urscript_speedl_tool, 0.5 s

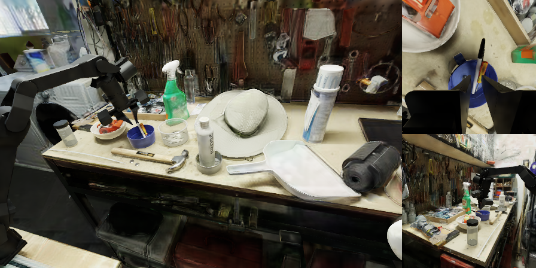R -291 363 660, 13 96 25, 83 -25 50, 16. Camera 452, -4 56 83, 100 8 0

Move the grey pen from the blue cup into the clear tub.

speedl(in_tool([0.046, 0.014, 0.031, -0.14, 0.16, 0.16]), a=5)
rq_move(202)
